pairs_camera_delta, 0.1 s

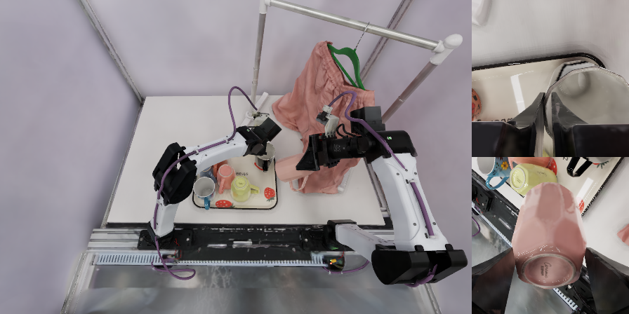R 222 20 661, -66 7 75, 74 -14 66, 75. L 85 -33 873, 12 -15 98, 99 13 -10, 6. Camera 856, -3 -49 -87

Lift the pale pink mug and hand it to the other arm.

R: grip=-41 | L: position x=-4 y=+9 z=+7 rotation rx=-1.5 ry=-0.9 rz=+0.5 grip=+18
